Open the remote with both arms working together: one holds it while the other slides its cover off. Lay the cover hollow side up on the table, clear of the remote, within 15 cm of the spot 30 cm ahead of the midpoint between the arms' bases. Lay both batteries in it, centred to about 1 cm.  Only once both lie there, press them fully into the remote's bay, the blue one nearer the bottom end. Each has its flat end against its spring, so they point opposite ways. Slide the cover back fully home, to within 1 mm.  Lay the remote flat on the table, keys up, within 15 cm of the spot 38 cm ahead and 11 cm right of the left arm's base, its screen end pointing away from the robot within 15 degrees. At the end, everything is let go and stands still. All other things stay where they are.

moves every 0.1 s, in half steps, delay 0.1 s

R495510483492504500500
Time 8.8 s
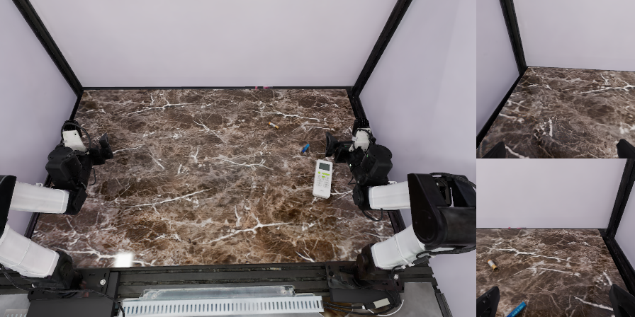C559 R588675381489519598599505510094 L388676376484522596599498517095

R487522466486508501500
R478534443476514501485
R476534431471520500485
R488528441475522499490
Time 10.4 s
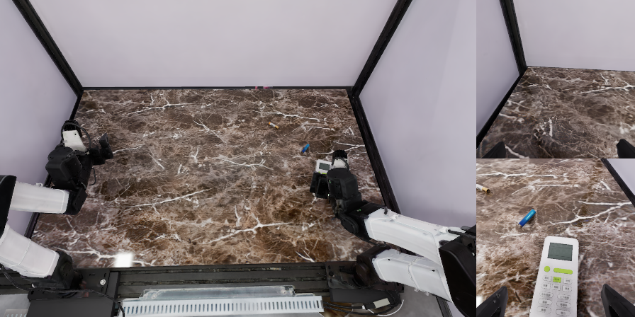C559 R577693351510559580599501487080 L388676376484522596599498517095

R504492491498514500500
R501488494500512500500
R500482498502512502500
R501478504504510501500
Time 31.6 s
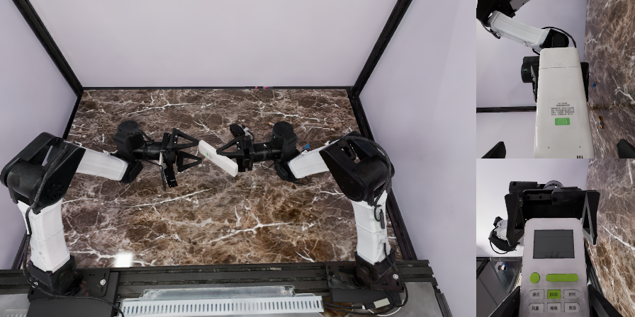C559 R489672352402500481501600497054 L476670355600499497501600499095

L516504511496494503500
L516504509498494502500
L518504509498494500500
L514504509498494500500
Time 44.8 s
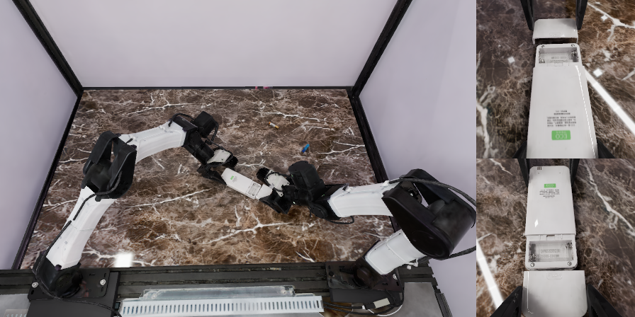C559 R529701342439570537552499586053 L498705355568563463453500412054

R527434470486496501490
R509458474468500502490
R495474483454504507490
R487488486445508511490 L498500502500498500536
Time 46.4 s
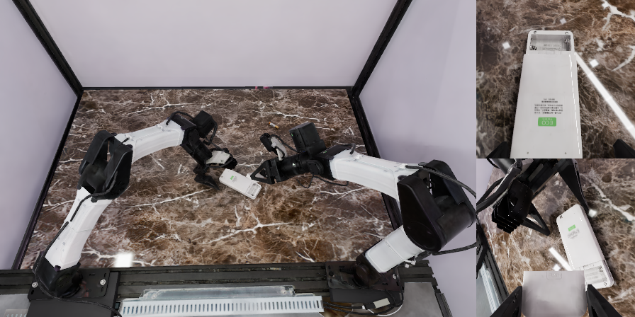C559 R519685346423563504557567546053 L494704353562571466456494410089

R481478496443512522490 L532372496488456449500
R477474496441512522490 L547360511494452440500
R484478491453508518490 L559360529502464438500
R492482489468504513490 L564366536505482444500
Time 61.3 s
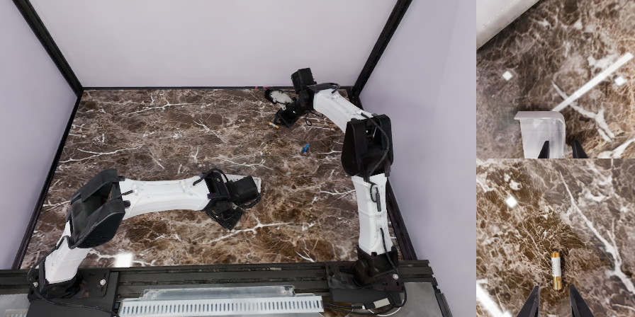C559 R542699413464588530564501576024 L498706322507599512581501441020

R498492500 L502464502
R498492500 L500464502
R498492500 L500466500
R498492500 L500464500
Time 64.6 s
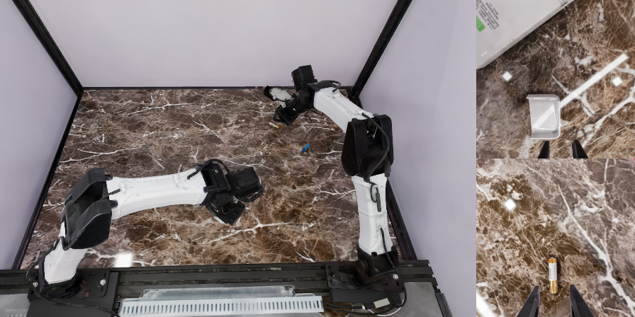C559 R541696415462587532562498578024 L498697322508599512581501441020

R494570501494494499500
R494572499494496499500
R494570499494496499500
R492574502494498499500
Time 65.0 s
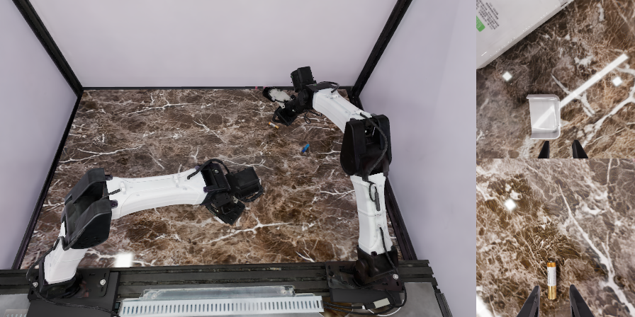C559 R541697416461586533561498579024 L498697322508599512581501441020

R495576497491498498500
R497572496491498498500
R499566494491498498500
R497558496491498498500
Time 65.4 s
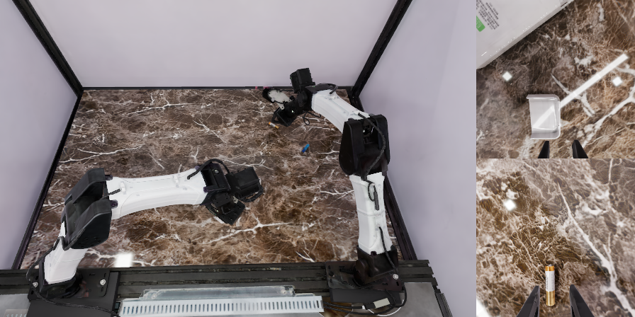C559 R540700416461586532561498579024 L498697322508599512581501441020

R497558495491498498500
R497558495491498498500
R500556490491498498500
R498538492494498499500
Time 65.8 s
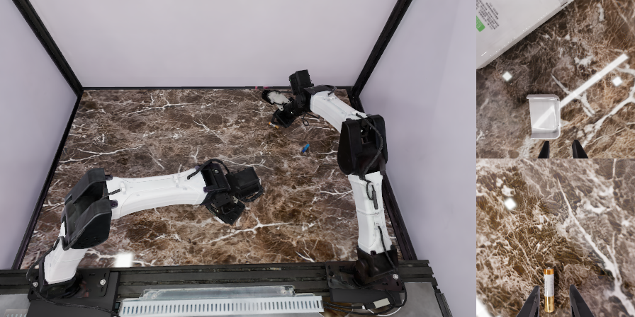C559 R540705416462587530561500579024 L498697322508599512581501441020

R499516494
R499504496500498500476
R499502496500498500476
R499502496500500500488
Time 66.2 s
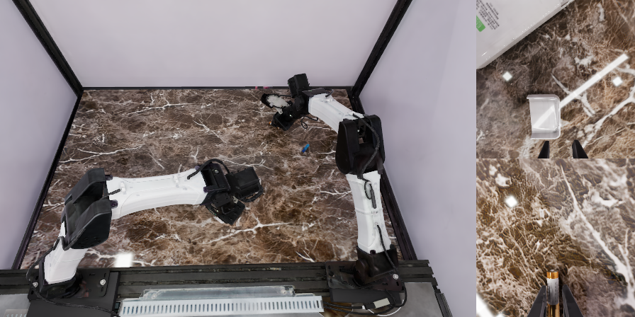C559 R540707416461587530561500580008 L498697322508599512581501441020

R501502494498500500492
R501502494498500498492
R503502493498500498492
R503504493
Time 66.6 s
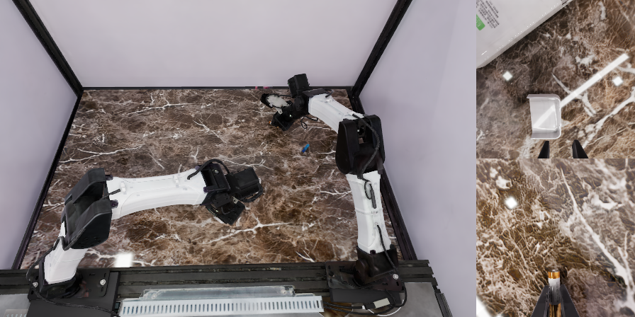C559 R540707417461587530560499580008 L498697322508599512581501441020

R503504493
R503502493
R503504493
R503502493
R503502493
R503502493
R503502493
R503502493
R503502493
R503502493
R503502495
R502502498
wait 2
R500478498 L479482508504498497500
R500454498 L459466518507496495500
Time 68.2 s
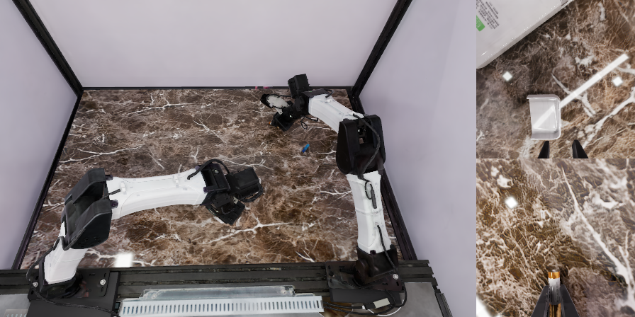C559 R540707416461587530560499580008 L498697322508599512581501441020

R493436485500492498492 L436454529513496491500
R485418476502484500492 L433432544519494484500
R475402474509478502492 L435424554522494477500
R472402493515480505492 L460440545518496480500
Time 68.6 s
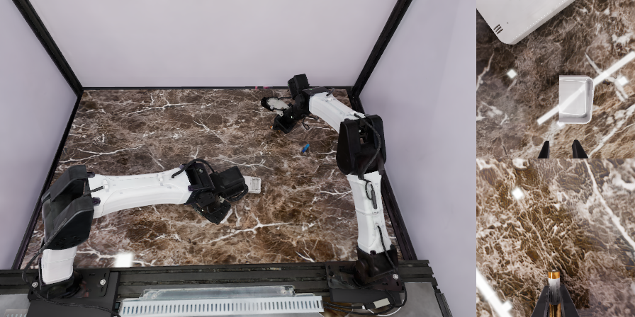C559 R541706409464591519557506582008 L485694325508598516582503443020

R464400495520476508493 L459458541519496482500
R460408492521472512492 L453468542519498484500
R455414480521468512492 L433472544520496486500
R459424488519472513493 L451464542517496484500
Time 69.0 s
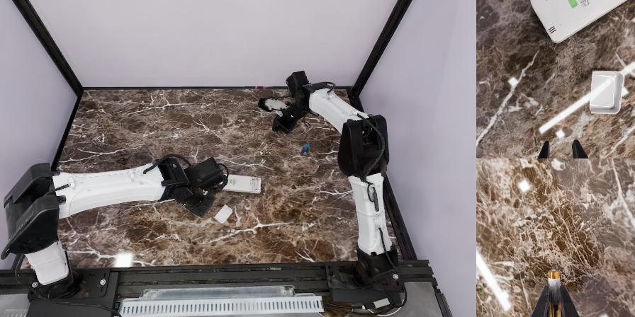C559 R538699404462591516548504588008 L475692329511597522583503445020

R457436480517470513492 L456454547521496482500
R457446480517468513493 L456458545521498482500
R455452470515466513492 L438462545521498484500
R460450482517472513493 L451462540518498486500
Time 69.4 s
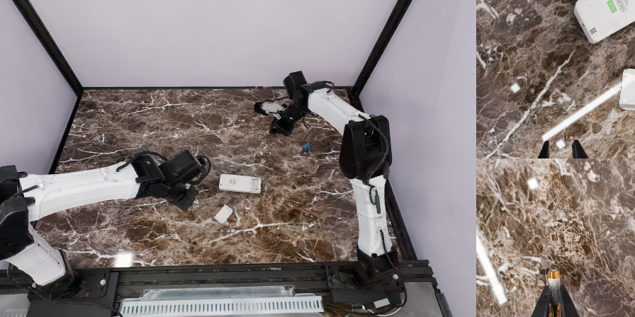C559 R534698397460591510535506593008 L464689334515594529585502448020

R455446480517470515493 L454456544519498484500
R455446480517468515493 L453456542521498484500
R454448472517466515492 L437460543521498484500
R459450480515472515493 L452460536518498486500
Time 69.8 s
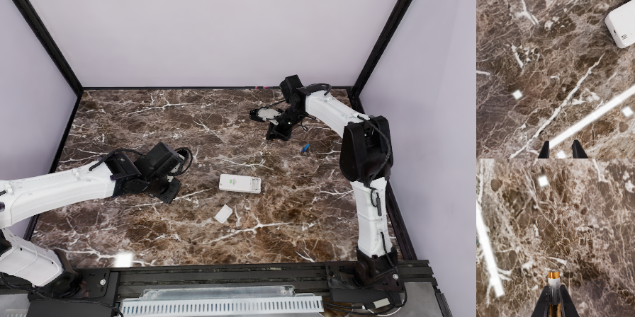C559 R531697391458591504522506597008 L454685339518591536587503451020

R456452476515470515492 L459456539517500484500
R456452476515468515493 L458458537517502484500
R455454468515466515493 L440462538517502484500
R459454478515472515493 L454464534515500485500
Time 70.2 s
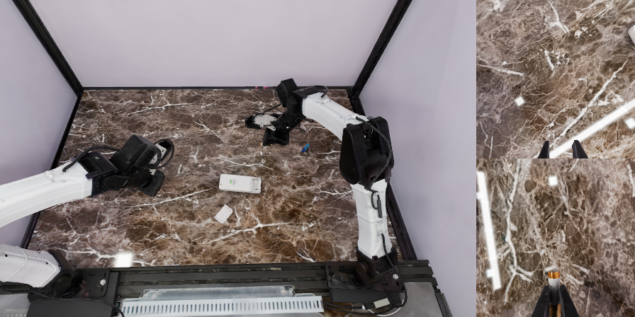C559 R527696384457590498509506599008 L443682344519588543589503454020

R453454467513466516493 L462460532517504484500
R446454456514458518493 L463462532517506484500
R453458467513466516493 L474470524514506487500
R448458453511460516493 L487472519512504487500
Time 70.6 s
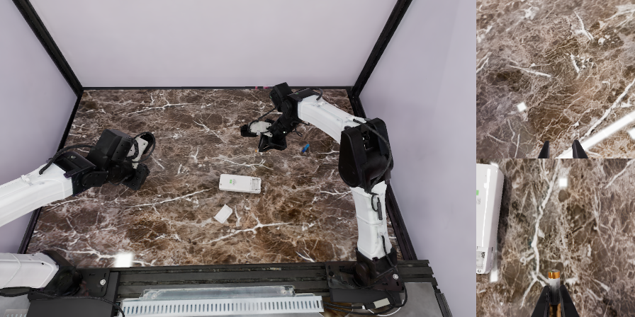C559 R522696377457590492492506600008 L433678349521585549590502457020

R445458450511458516493 L514476509508508490500
R456458464511466516493 L521484504506508491500
R452460452509462516493 L517484505504506491500
R449460447509458516493 L517484505504506491500
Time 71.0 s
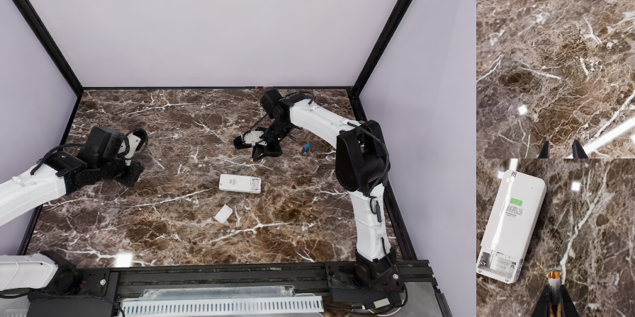C559 R517695368459590484475505597008 L433677350523584550590502456020

R456462462509466516493 L515486503505504493500
R451462451507462517493 L511488504505502495500
R448462443507458517493 L507490503
R457462458507466517493 L504494501
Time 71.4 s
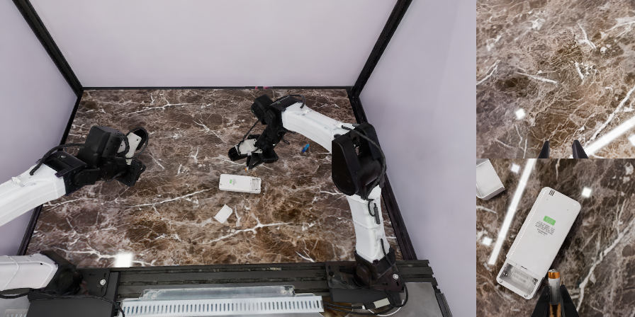C559 R513695360462589477458505590008 L434676350526582551589500455020

R451462449505462517493
R448462443505460517493
R457464460505468517493
R449464451505464517493
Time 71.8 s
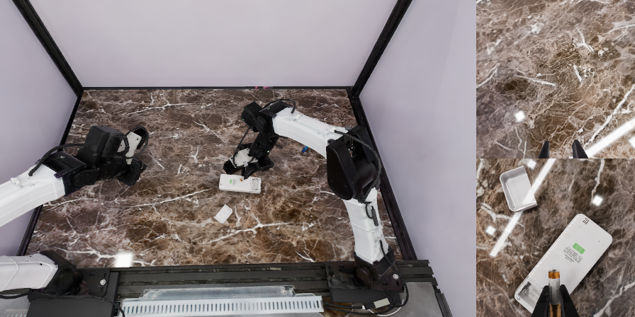C559 R508695350467589469441506580008 L435675350527581552589500454020

R444464446505460517493
R452464463505468517493
R446468456505464517493
R445478450504460518493
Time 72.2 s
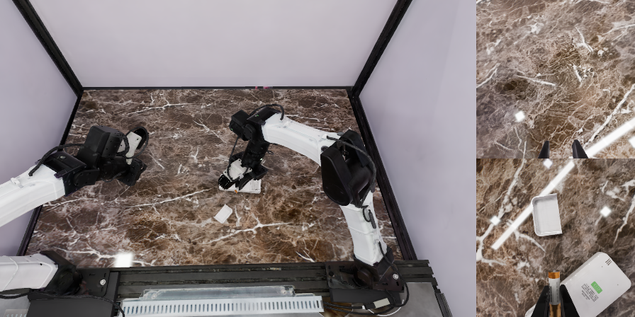C559 R503693340472589463428505569008 L435675350527581552589500454020

R454482464503470516493
R451498461501470514493
R456512464500472512493
R457520468498474511493
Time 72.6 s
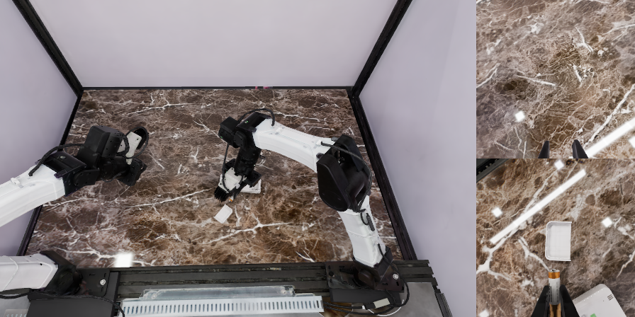C559 R499692333476588460417503556008 L435675350527581552589500454020

R458520472500476510493
R462510485500484512493
R466506493500488512493
R469506498500490512493
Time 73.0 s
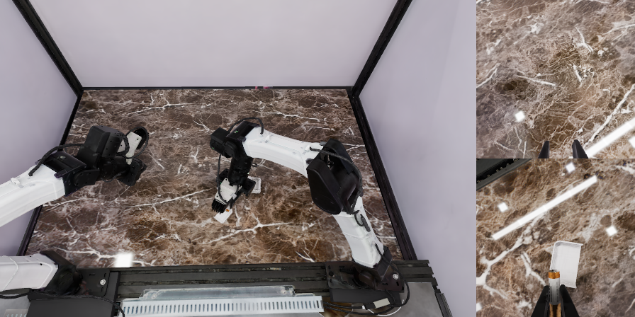C559 R497696327481588457412504547008 L435675350527581552589500454020

R467510498500490512493
R466512494500490510493
R466510494500492510493
R465508497500492512493
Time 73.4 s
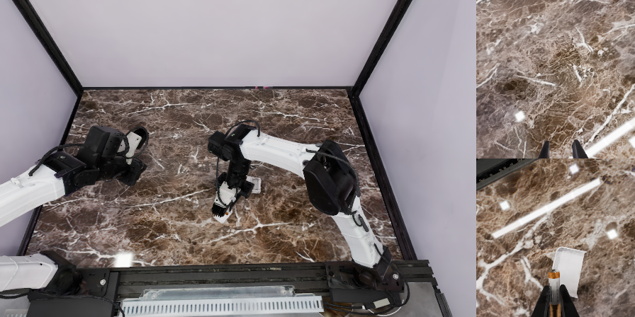C559 R496698325483588455410504543008 L435675350527581552589500454020

R465508499502492512493
R468506502502494512493
R469504506502496512493
R469502510502498512493
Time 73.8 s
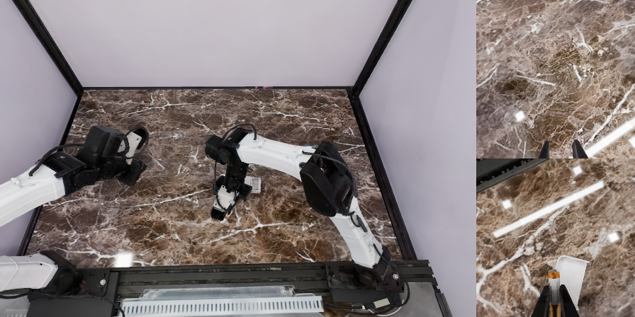C559 R495699323484588455408504540008 L435675350527581552589500454020

R470502512502500512493
R470502512502500512493
R470500514502500512493
R474500511502500510493
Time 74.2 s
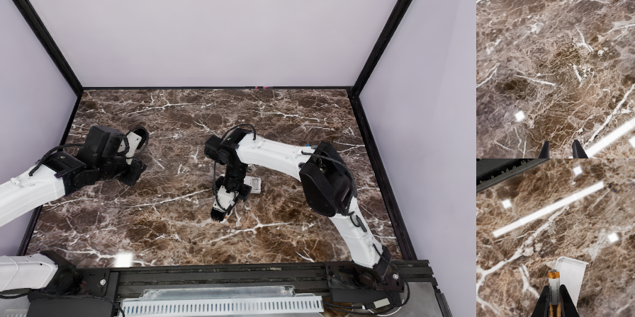C559 R494699324484588455408503540008 L435675350527581552589500454020

R479498506500500510493
R486498503499500506493
R492498500
R496498499
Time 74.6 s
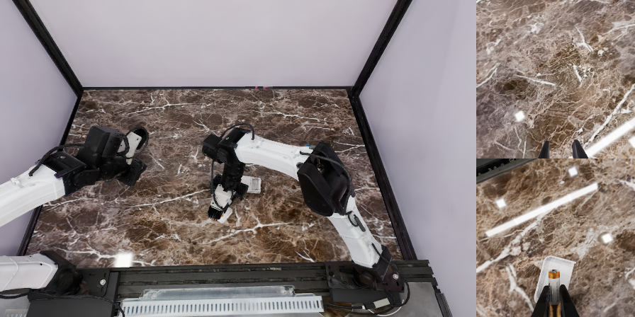C559 R492699325480587456408500540008 L435675350527581552589500454020

hold
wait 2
R505510495498502500493
R506522491496502501493
R508528490
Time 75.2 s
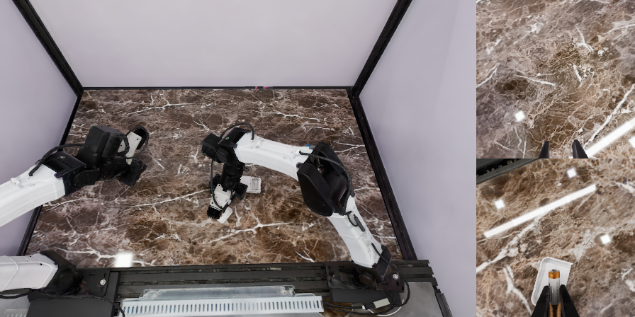C559 R491699325479587455408498540008 L435675350527581552589500454020

R510530490
R507526495
R505526497
R507526496
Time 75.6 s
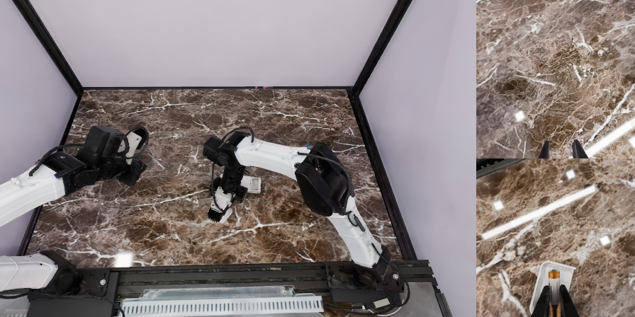C559 R491702325478587455408497540008 L435675350527581552589500454020

R509526494
R513522493
R513518493
R513514493
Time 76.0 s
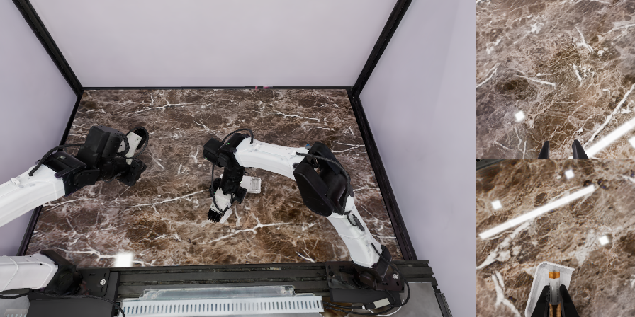C559 R491704325478587455408497540008 L435675350527581552589500454020

R513514493
R513512493
R513512491
R511510494497500496514
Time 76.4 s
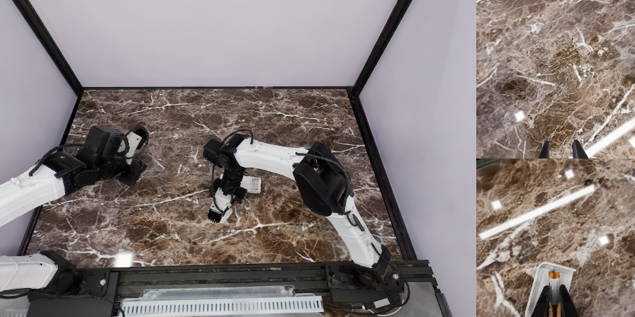C559 R491705324478586455408498540008 L435675350527581552589500454020

R507506496498500498506
R504502499
hold
hold
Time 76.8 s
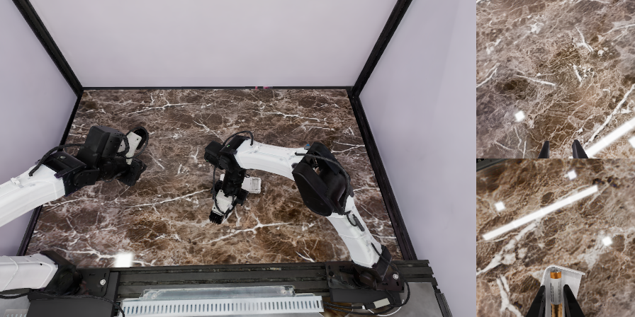C559 R492706323479586454408499540014 L435675350527581552589500454020

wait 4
R500494502
R500486500
R500480500
R500472500
R505446507501508496500
R513420514500516492500
R522410526502530487500
R532406537503542483500
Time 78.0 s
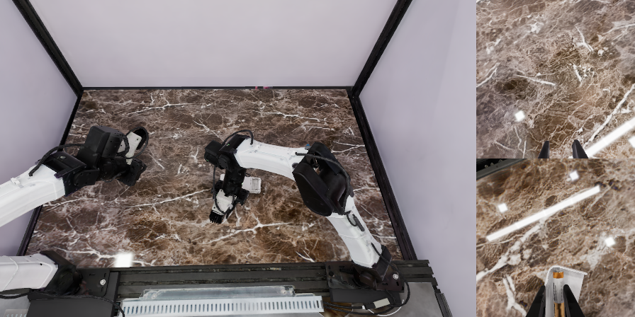C559 R493703323481586452409503542014 L435675350526582552589500454020

R542412547504552479510
R547424550503556475510
R551442549503558473507
R552456545502558471500
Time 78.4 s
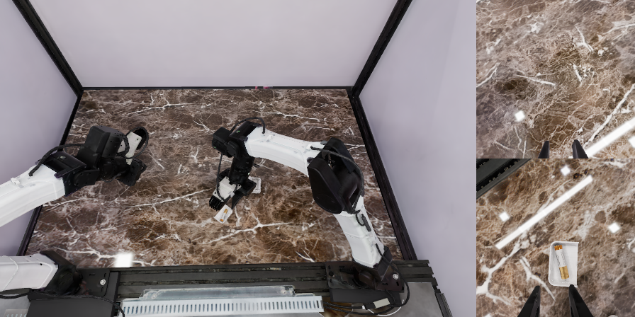C559 R498695330477587457422510562023 L435675350526582552589500454020

R554464544502558471500
R556470544502558471500
R556472544502558471500
R556474544502560471500
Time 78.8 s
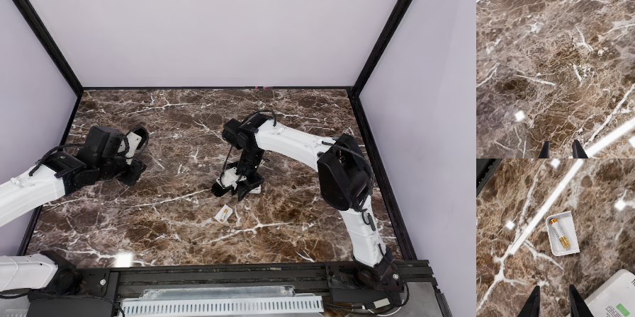C559 R505694336477589460442520579023 L435675350526582552589500454020

R554472546505560473500
R554472546505560475500
R553472549506560476500
R551474551506560476500
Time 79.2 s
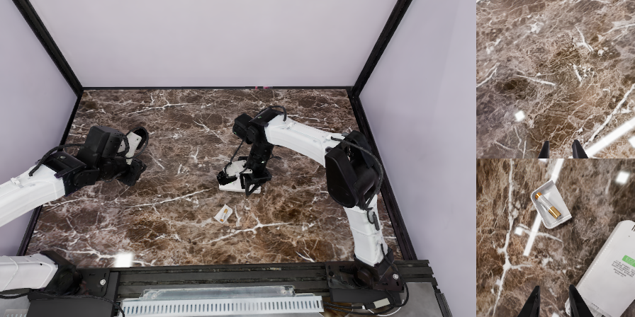C559 R512694341479591464468528590023 L435675350526582552589500454020

R549474551508560478500
R547476552508560478500
R547474552508560478500
R545472554510560480500
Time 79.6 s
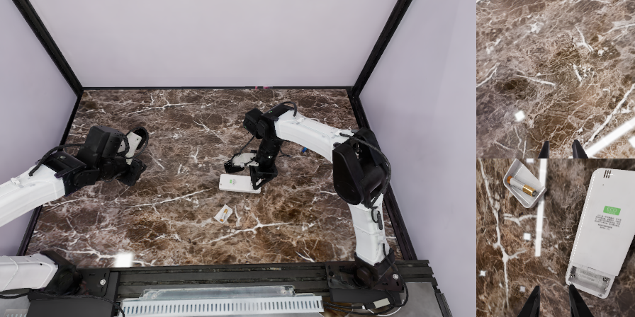C559 R519694346479592467496532594023 L435675350526582552589500454020

R548474556510560480500
R548474556510562480500
R550474555510562480500
R550474555508562480500
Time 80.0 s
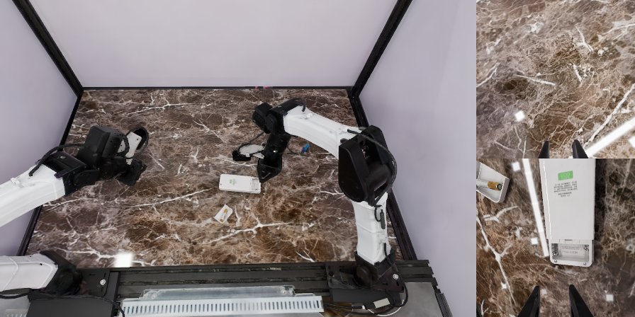C559 R526694351480594472524533591023 L435675350526582551589500454020

R550474555508562480500
R550472555510562480500
R548472556510562480500
R548470558513562481500
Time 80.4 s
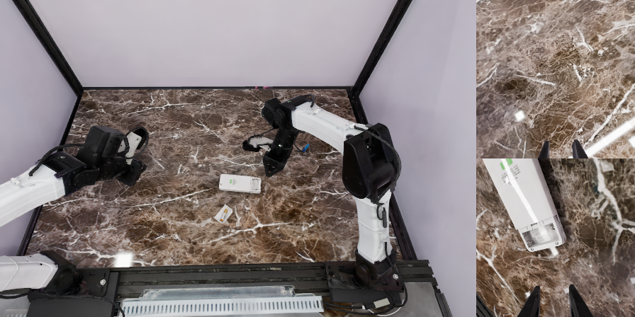C559 R532694356482595475550531581023 L435675350526582551589500454020

R549470560513562481500
R549468564513562481500
R548466566513562483500
R546466566515562483500
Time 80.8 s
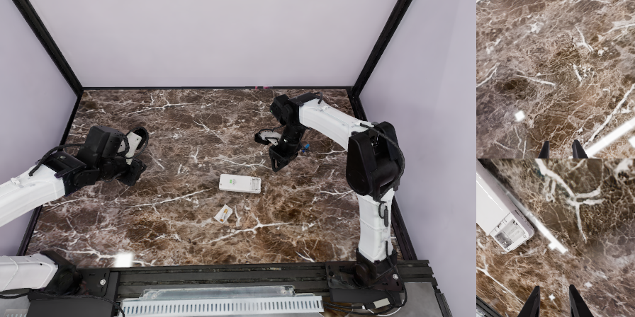C559 R539694361483596478572527564023 L435675350526582551589500454020

R547470562513562481500
R549474560510562480500
R549476564511564482500
R553480561508564480500
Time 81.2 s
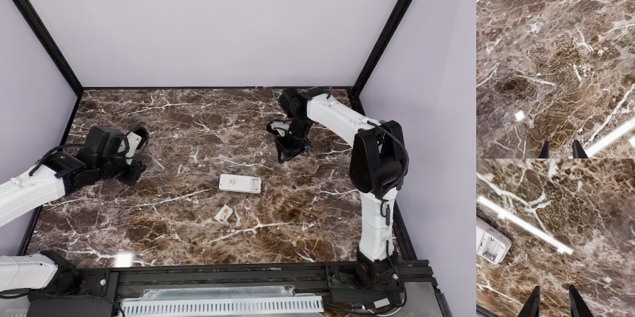C559 R544691367484598485588521543023 L435675350526582551589500454020

R558488554506564478500
R557492552504564479500
R557492550504564479500
R557490552504564479500
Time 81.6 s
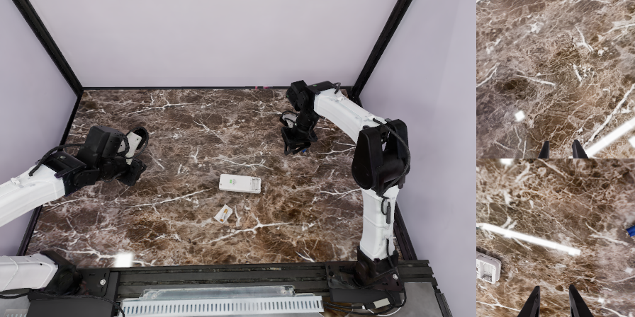C559 R550691373486598489597516516023 L435675350526582551589500454020

R557490552504564479500
R559490549504564479500
R560490547504566481500
R560490547506566480500
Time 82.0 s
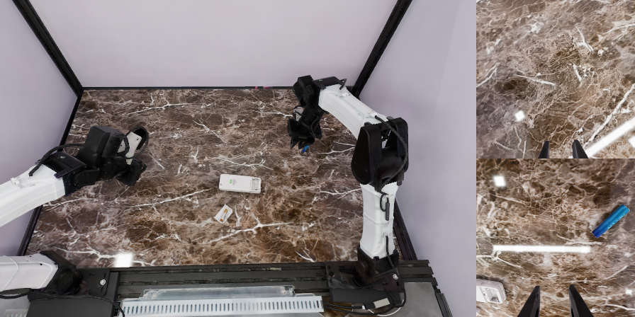C559 R555691378488599492599511489023 L435675350526582551589500454020

R561490549506566480500
R561490549506566480500
R561494549506564480500
R560496543504560481500
